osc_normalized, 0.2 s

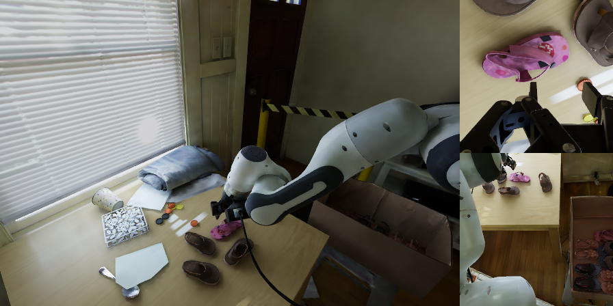R 691 400 118, 32 8 -95, 14 98 13, 53. Camera 176 702 754, 73 -45 -52, -51 -86 3

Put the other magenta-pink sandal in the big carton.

[0.000, 0.000, 0.000, 0.000, 0.000, 0.000, -0.20]
